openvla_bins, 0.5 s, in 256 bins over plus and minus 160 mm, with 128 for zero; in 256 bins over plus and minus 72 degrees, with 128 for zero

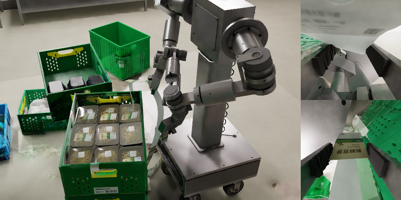R 98 218 2150, -27 64 72, -77 31 -56, 54. L 23 -61 1983, -19 65 74, 27 -69 67, 49. Camera 1905, 0 -83 -56

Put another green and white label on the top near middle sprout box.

128 128 128 128 128 128 127 127 128 131 128 127 127 126
